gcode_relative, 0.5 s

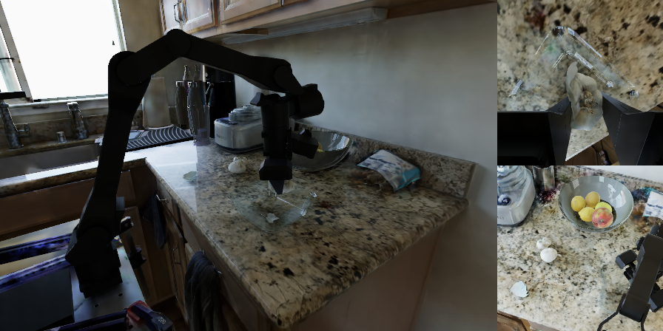R 379 -73 98, 8 -2 -100, -70 -72 -4, 26. Camera 17 -476 360, 53 77 -36, 82 -58 -3

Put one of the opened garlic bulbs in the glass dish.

G91 G1 X1.8 Y0.2 Z-54.0 A0.0 B0.0 C0.0 S20.5
